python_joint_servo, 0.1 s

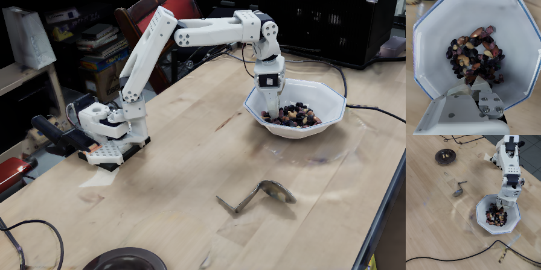R joints -48 36 -30 76 -116, 187 199 36, 9 10 -99, 33 -94 -7, 20. Camera 464 -387 430, -49 66 -57, 83 56 -7
arm.servo_j([-0.839, 0.632, -0.521, 1.327, -2.019])
arm.gripper.move(0.020)

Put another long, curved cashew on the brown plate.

arm.servo_j([-0.830, 0.631, -0.457, 1.261, -2.021])
